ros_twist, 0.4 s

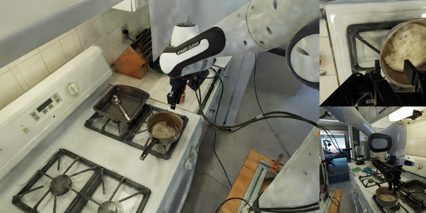R 485 -166 148, -1 10 -100, -14 99 10, 42. Camera 155 390 777, 42 -57 -71, -80 -60 0

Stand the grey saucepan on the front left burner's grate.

twist: {linear: {x: 0.004, y: 0.002, z: -0.098}, angular: {x: 0.12, y: 0.02, z: 0.01}}
gripper: {position: 0.042}
